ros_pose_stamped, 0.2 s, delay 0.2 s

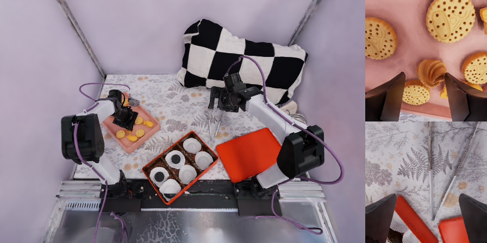R 364 -148 164, 56 21 -80, 0 -97 -25, 89. L 324 332 44, 25 -11 -96, -42 -91 -1, 53. Camera -122 12 857, 51 2 -86, 1 -100 -2
right_pose: {position: {x: 0.3642, y: -0.1476, z: 0.1641}, orientation: {x: -0.948, y: 0.035, z: -0.291, w: 0.122}}
right_gripper: {position: 0.0892}
left_pose: {position: {x: 0.3235, y: 0.3315, z: 0.0438}, orientation: {x: 0.966, y: -0.216, z: 0.136, w: 0.025}}
left_gripper: {position: 0.0531}

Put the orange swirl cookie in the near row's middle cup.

right_pose: {position: {x: 0.3642, y: -0.1476, z: 0.1641}, orientation: {x: -0.948, y: 0.036, z: -0.292, w: 0.122}}
left_pose: {position: {x: 0.3155, y: 0.3263, z: 0.0358}, orientation: {x: 0.967, y: -0.219, z: 0.125, w: 0.027}}
left_gripper: {position: 0.0533}
